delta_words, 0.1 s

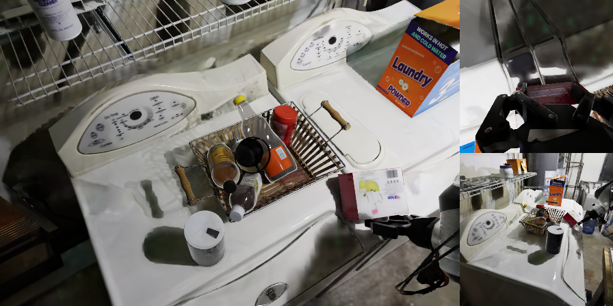R 388 792 328, -43 73 53, -90 -32 -29, 83. Camera 773, 0 83 56, 100 0 0

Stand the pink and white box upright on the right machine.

R right 1 up 2 away 2 ccw 1 open 1
